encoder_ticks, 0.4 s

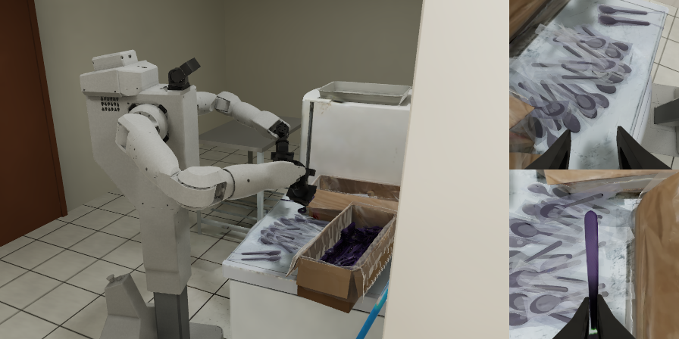R joints -77 -49 90 102 -60 -44 23, 601 -42 195, 21 55 -81, 94 -33 1, 6. L joints 58 77 -71 -117 46 26 47, 478 202 219, 11 -69 -71, -99 -16 1, 36. Torso joints -168. Base. Head 6 55. Camera 685 -1646 917, -17 92 -34, 98 18 0
1174,1495,3068,3209,1370,1552,2308,6,2702,2922,1239,722,2572,2341,2579,36,-168,0,0,2048,2113,2671

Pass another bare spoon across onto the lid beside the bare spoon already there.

1188,1490,3057,3267,1352,1561,2273,0,2739,2859,1239,761,2524,2341,2667,37,-168,0,0,2048,2113,2673
